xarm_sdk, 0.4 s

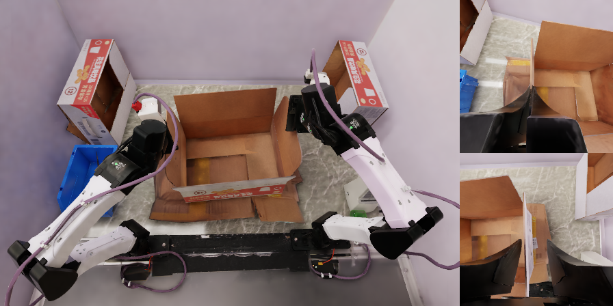R 289 -204 312, 81 1 -59, -1 -100 -3, 52. L 265 185 279, 90 -7 -42, 3 -98 21, 2. Camera -191 45 943, 50 -6 -86, -5 -100 4
right.set_servo_cartesian([289.5, -204.4, 312.4, -177.5, -54.1, -2.6])
right.set_gripper_position(529)
left.set_servo_cartesian([264.5, 185.3, 278.6, 153.1, -61.8, 25.7])
left.set_gripper_position(22)

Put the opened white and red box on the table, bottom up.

right.set_servo_cartesian([222.1, -189.1, 350.3, -166.7, -67.3, -10.1])
right.set_gripper_position(516)
left.set_servo_cartesian([264.4, 185.8, 278.2, 153.4, -61.8, 25.6])
left.set_gripper_position(0)
